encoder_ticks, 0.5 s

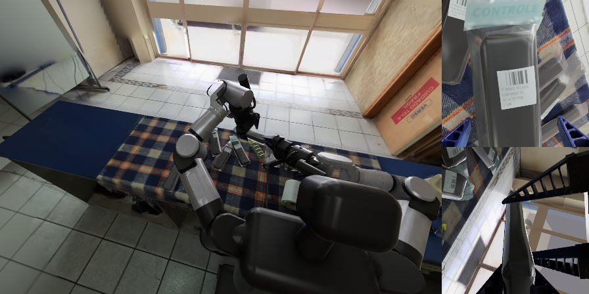R joints -91 -52 62 -123 -34 48 -124, 449 126 194, 56 75 -34, 7 36 93, 21. L joints -101 68 -58 -70 107 92 -4, 489 183 175, 24 -28 -93, 82 -46 35, 76. Camera -103 195 800, 60 15 -79, 24 -97 0
1016,1458,2757,652,1658,2592,641,21,894,2818,1391,1248,3266,3096,2008,76

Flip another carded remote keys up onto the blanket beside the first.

1157,1578,2537,688,1539,2736,1116,0,914,2804,1406,1335,3313,3113,2073,76
